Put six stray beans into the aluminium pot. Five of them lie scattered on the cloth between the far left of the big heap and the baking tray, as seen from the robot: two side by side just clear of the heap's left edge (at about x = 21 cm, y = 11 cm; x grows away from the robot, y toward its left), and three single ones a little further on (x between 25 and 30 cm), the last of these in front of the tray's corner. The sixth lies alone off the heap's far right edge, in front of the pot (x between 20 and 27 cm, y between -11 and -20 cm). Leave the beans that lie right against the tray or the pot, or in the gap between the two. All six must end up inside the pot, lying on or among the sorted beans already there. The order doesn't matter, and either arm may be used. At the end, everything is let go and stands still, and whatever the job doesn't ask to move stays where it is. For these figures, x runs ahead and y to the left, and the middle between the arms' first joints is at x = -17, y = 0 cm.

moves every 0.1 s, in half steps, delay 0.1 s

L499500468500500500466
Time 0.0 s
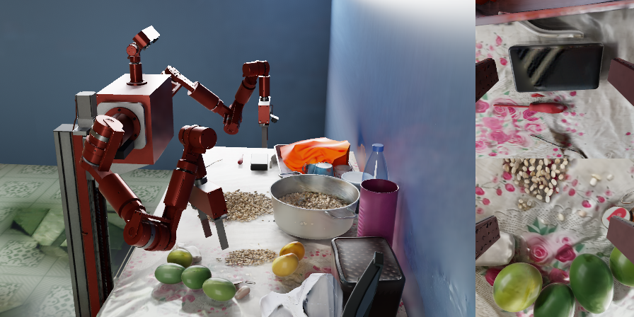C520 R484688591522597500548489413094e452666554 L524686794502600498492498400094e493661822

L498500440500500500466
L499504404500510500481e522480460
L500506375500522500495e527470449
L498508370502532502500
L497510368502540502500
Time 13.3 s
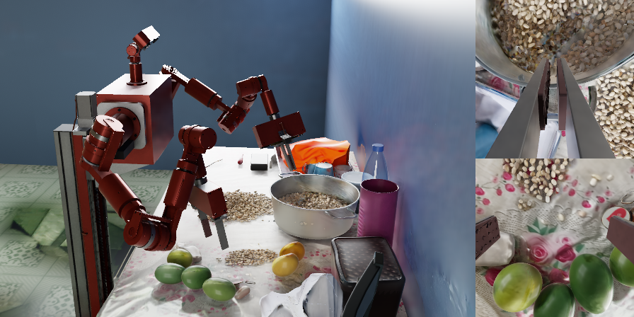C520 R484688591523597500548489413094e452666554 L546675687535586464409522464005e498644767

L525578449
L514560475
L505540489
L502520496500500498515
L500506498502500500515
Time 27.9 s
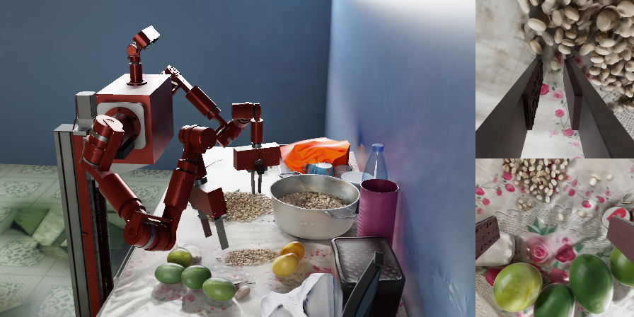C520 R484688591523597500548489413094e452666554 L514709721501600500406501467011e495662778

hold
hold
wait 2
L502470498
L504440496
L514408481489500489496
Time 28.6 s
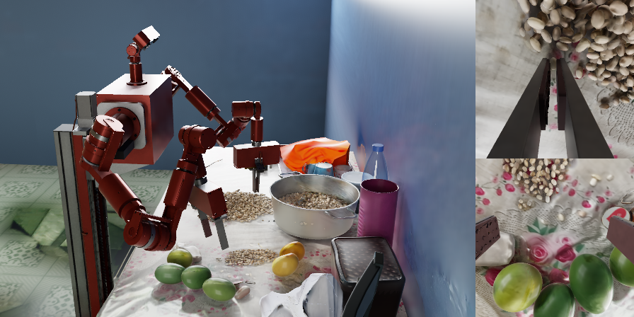C520 R484688591523597500548489413094e452666554 L514705721500600501406500467005e495660776

L523386468480500480496
L537390448478500476496
L546402431478500476496
L556422414476500476496e512442481
L565440405476500476496e506452481
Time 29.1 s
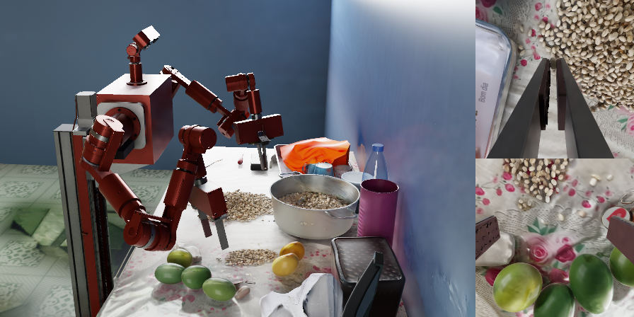C520 R484688591523597500548489413094e452666554 L523679708518597482407511465005e499648771

L571466401478500476496
L572486395478500476496
L569520399480500480496
L563544404482500484496
L544566432491500493496
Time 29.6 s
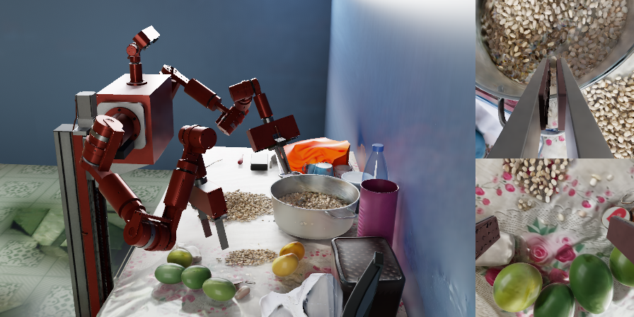C520 R484688591523597500548489413094e452666554 L541676681537585463410522462005e497644765

L528574457
L514558479
L503538492
L502520498500500498515
L500506500500500498515
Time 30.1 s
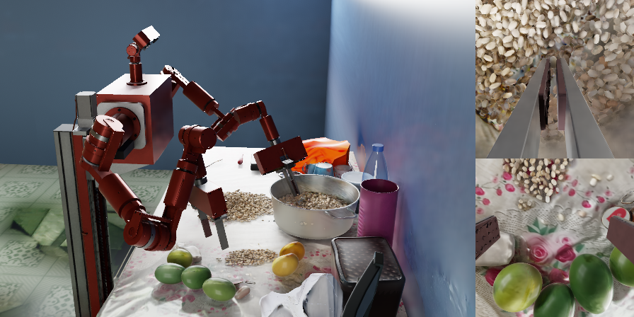C520 R484688591523597500548489413094e452666554 L546690672538584461411523462008e494649761

L500500502502500500507
hold
hold
hold
hold
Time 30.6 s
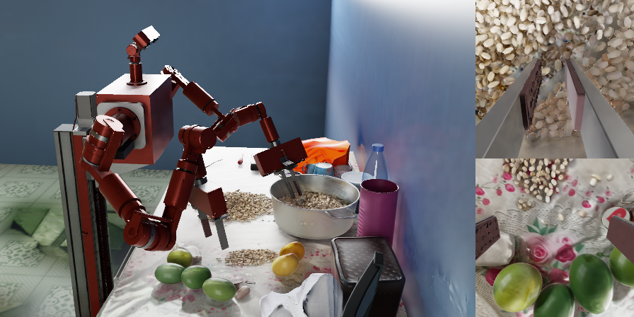C520 R484688591523597500548489413094e452666555 L547691673539584462411523462019e494649761

R510510523500500500460 L498472504500500500511
R523520546500500500460 L495446511500500500511
R538520579500500500460 L481428536500500500533
R546516604500498500460 L468420561500500500530
R551512612501514494472 L458436586499486508515
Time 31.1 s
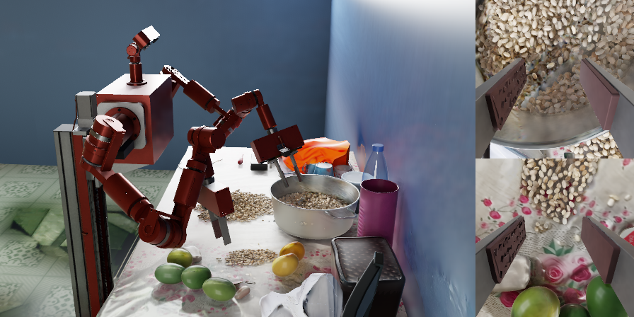C520 R490692603522598499548489413039e459668564 L543678678538584462410524462052e496646764

R553512611503530488490 L451454597496474517500
R553512611504542483500 L447470601496472518500
R551512612506552479500 L445480602498474518500
R553512611506556477500 L446492604498472518500
R551512610506554479500 L444500604498472518500
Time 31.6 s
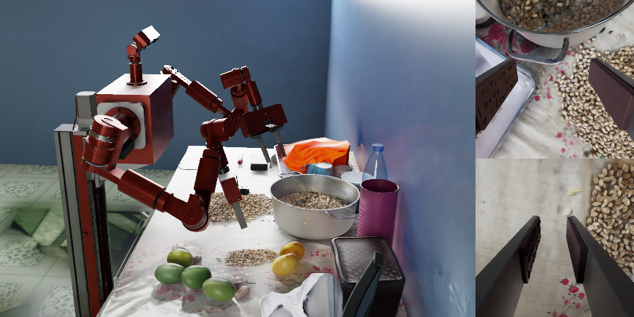C520 R504695632534594492509489401022e471670591 L529668704534588467419509442060e499649774

R549516608506554479500 L457508578497480514500e506514546
R551522610506556477500e491512634 L469514557499484510500e509508547
R543526592504548482500e479516619 L485510532500492504500
R532530579505542485500 L497504508
R519528550503526490500
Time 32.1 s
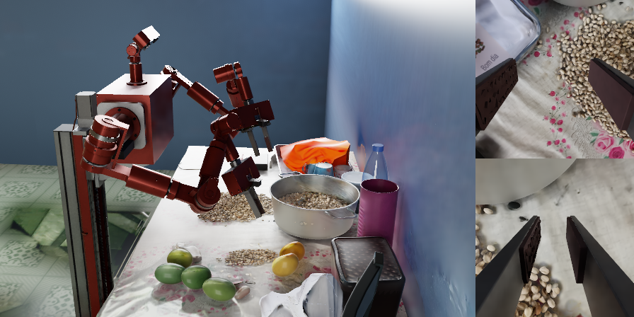C520 R517700659544587477459497409021e472672621 L521670719530591470429500430060e500653782

R508526523501514494500
R503516508502506498500 Le505490510
R500504502 Le505490510
Re495506507
Re495504509
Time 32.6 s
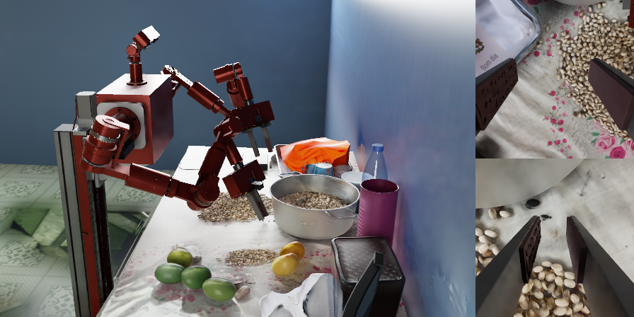C520 R519705664545586474450500414021e470673628 L521670720530591470429500430060e500653784

hold
hold
hold
hold
hold
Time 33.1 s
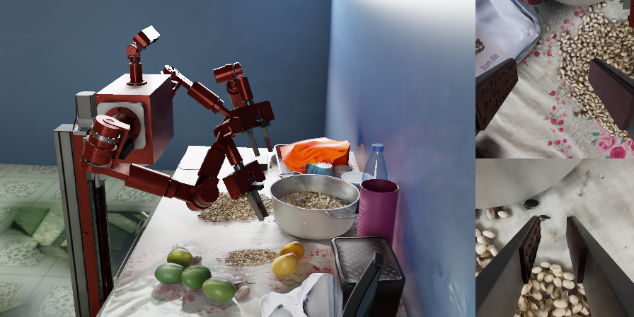C520 R519705664544586474449500414021e469674629 L521670720530591470428500430060e500653784

R500502500
R502504500
R502504500
R502504500
hold
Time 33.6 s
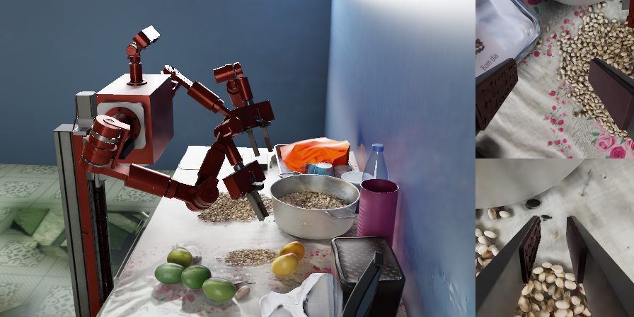C520 R520705664545586475450501414021e469674629 L521670720530591470428500430060e500653784

R500504500e489510509
R500506500e487512509
R498506500
R500504500
R500506500
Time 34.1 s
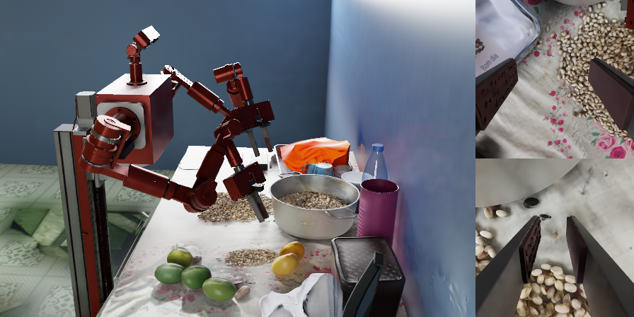C520 R520706664545586474450500414021e467676630 L521670720530591470428500430060e500653784

R500506500
R500504500
R500504500
R500506500
R500500500
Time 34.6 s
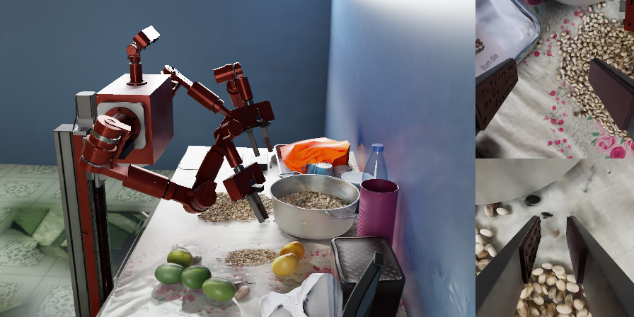C520 R520707664545586475450501413021e467676630 L521670720530591470428500430060e500653784

R500500500
R500500500
R498498500
hold
R500500500500500500479
R500502500500500500479
R500502500500500500494
R500500500500500500495
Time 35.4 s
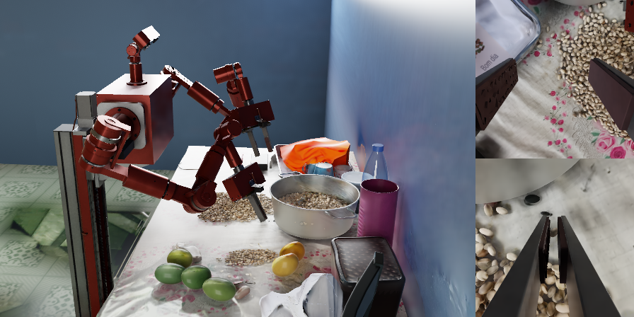C520 R519707664545586475450501413006e467675629 L521670720530591470428500430060e500653784

R500500500500500500495
R500500500500500500495
R492470499500494500495
R482438500500490500495
R484400504502466502495
R488374503504442504495
R524376502504438504495
R556384501504438504495
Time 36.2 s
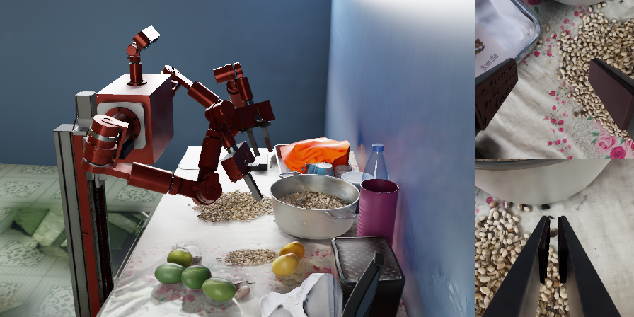C520 R516685665548587491480501402006e474668626 L521670720530591470428500430060e500653784

R593448501504438504495e512482479
R615514503506438503495
R590556495504464502495
R558574494502492500495
R530564499
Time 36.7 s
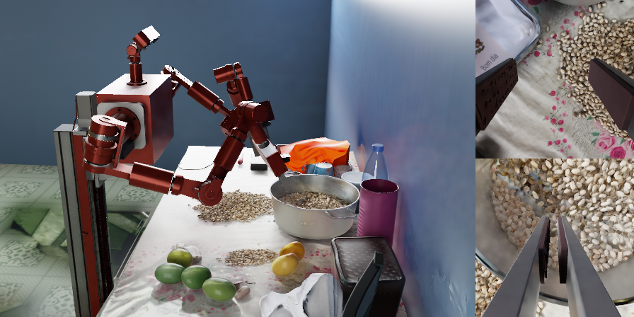C520 R539682665545588516526504403006e477663617 L521670720530591470428500430060e500653784

R512544499e481528512
R504522500500500500514e486518517
R500508502500500502514
R500500500500500500506
hold
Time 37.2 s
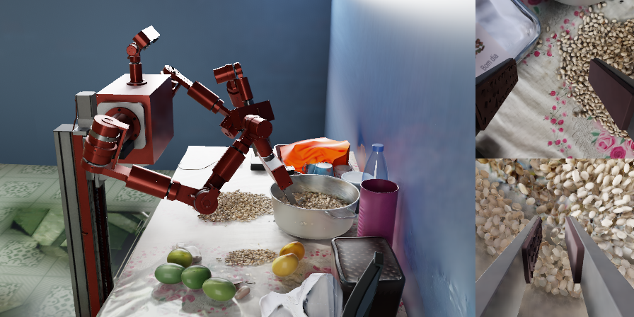C520 R542690664544588516526504403019e474669618 L521670720530591470428500430060e500653784

hold
hold
hold
R490476483500500500511
R479454468500500500511
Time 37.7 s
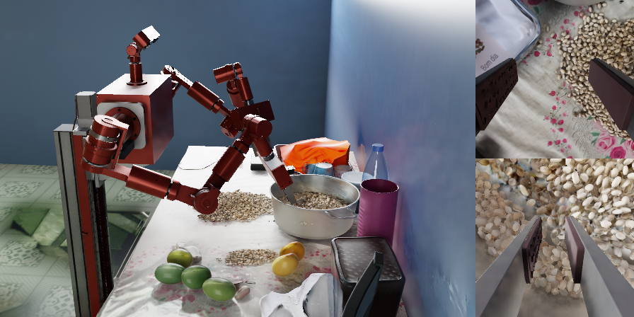C520 R541689664544588516526504404023e475668618 L521670720530591470428500430060e500653784

R462434443498496502534
R451420424496494502530
R443430407494494503515e514474462
R438446401492492505500e510482459
R448472419494494505500
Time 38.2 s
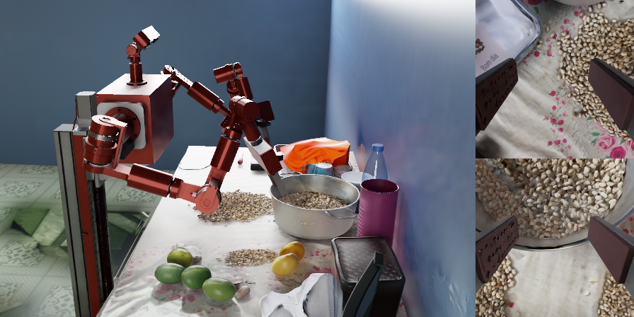C520 R529672646542590515531502405060e478662610 L521670720530591470428500430060e500653784

R462490437496494502500
R481498468
R495500490
hold
hold
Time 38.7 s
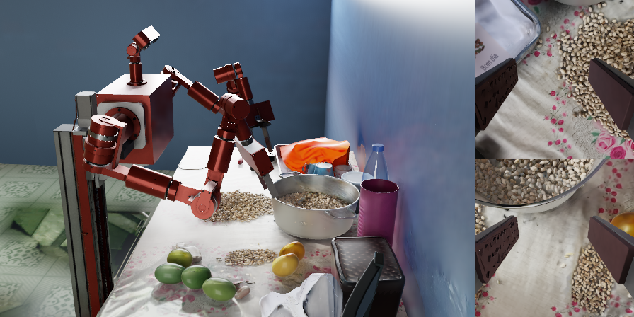C520 R523669635540591514533500406060e479661603 L521670720530591470428500430060e500653784

hold
hold
hold
hold
hold
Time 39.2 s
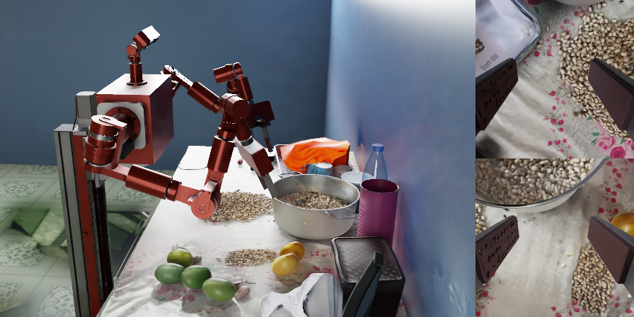C520 R523669635540591514533500406060e479661603 L521670720530591470428500430060e500653784

hold
hold
hold
hold
hold
